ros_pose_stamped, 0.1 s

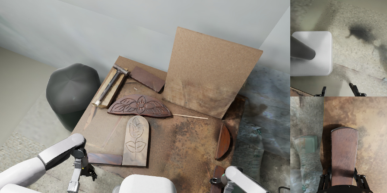R 199 -393 19, 1 0 -100, 28 96 0, 52. L 176 316 112, -37 1 -93, 1 100 0, 70. Camera 27 33 1292, 48 0 -88, 5 -100 2
right_pose: {position: {x: 0.1986, y: -0.3930, z: 0.0192}, orientation: {x: 0.141, y: 0.990, z: -0.001, w: 0.005}}
right_gripper: {position: 0.0522}
left_pose: {position: {x: 0.1758, y: 0.3155, z: 0.1119}, orientation: {x: -0.006, y: -0.982, z: -0.002, w: 0.187}}
left_gripper: {position: 0.0704}

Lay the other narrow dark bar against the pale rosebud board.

right_pose: {position: {x: 0.1971, y: -0.3916, z: 0.0521}, orientation: {x: 0.141, y: 0.990, z: 0.000, w: 0.000}}
right_gripper: {position: 0.0374}
left_pose: {position: {x: 0.1759, y: 0.3157, z: 0.1119}, orientation: {x: -0.006, y: -0.982, z: -0.002, w: 0.187}}
